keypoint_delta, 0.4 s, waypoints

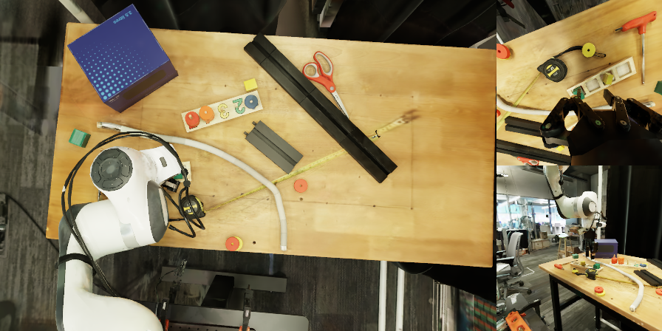R -223 947 32, -2 100 -1, -92 -1 38, 54. Camera 1023, 0 100 7, 100 0 0

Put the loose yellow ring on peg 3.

R471509417513500536493501469
